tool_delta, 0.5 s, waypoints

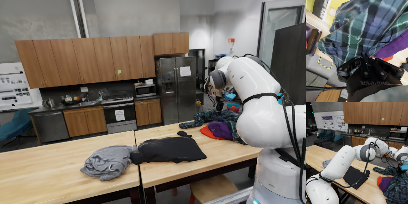R 565 436 1043, 1 100 0, -71 1 -71, 11. Camera 566, -2 26 97, 100 9 0

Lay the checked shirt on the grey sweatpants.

R497558318499500499490
